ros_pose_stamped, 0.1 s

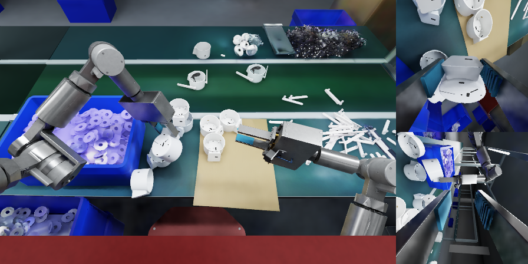R 320 -118 308, 34 94 -4, -1 5 100, 36. L 400 100 193, -12 -39 -91, -37 -84 41, 52. Base. Head 0 58. Camera 59 1 735, 53 0 -85, 0 -100 1
right_pose: {position: {x: 0.3197, y: -0.1183, z: 0.3080}, orientation: {x: 0.118, y: 0.712, z: 0.680, w: 0.129}}
right_gripper: {position: 0.0356}
left_pose: {position: {x: 0.4004, y: 0.1002, z: 0.1931}, orientation: {x: 0.958, y: -0.196, z: -0.018, w: 0.208}}
left_gripper: {position: 0.0524}
base: {forward: 0.0000, left: 0.0000, turn_left: 0.000}
head: {pan: 0.000, tilt: 1.010}

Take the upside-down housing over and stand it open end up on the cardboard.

right_pose: {position: {x: 0.3198, y: -0.1183, z: 0.3082}, orientation: {x: 0.118, y: 0.712, z: 0.680, w: 0.129}}
right_gripper: {position: 0.0357}
left_pose: {position: {x: 0.3999, y: 0.0787, z: 0.2074}, orientation: {x: 0.934, y: -0.186, z: -0.024, w: 0.304}}
left_gripper: {position: 0.0411}
base: {forward: -0.0001, left: -0.0003, turn_left: 0.001}
head: {pan: 0.000, tilt: 1.008}
